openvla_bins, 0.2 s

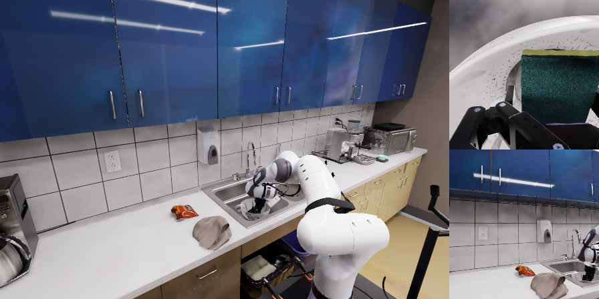R 212 446 1466, -16 90 41, -62 23 -75, 79. Camera 758, 0 -95 -30

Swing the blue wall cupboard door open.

129 112 122 128 128 128 230
